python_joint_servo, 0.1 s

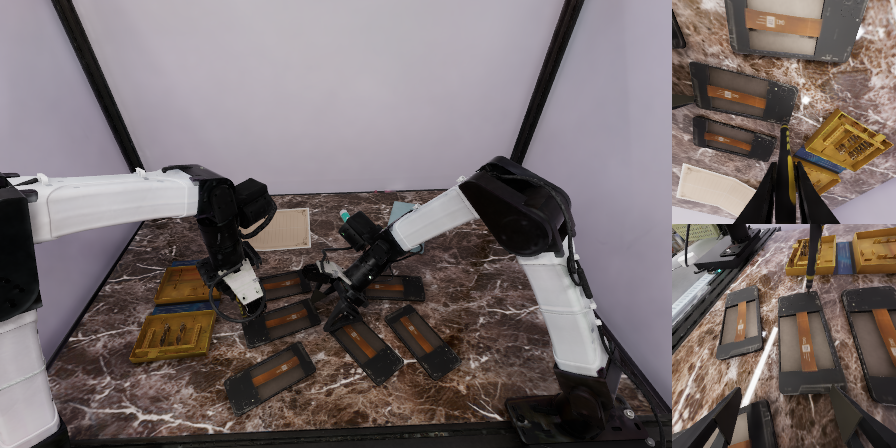R joints 45 126 74 -15 -50 -48, 255 -6 28, -30 75 -58, 95 25 -17, 87. L joints -44 109 88 -69 -2 105, 261 157 106, 2 3 -100, -52 85 1, 15. Camera -183 1 622, 77 -7 -63, -10 -99 -1
right.servo_j([0.791, 2.193, 1.295, -0.254, -0.868, -0.836])
right.gripper.move(0.087)
left.servo_j([-0.762, 1.903, 1.531, -1.199, -0.034, 1.828])
left.gripper.move(0.015)

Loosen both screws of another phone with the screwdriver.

right.servo_j([0.794, 2.236, 1.310, -0.063, -0.907, -0.848])
left.servo_j([-0.747, 1.887, 1.529, -1.188, -0.047, 1.851])
left.gripper.move(0.000)
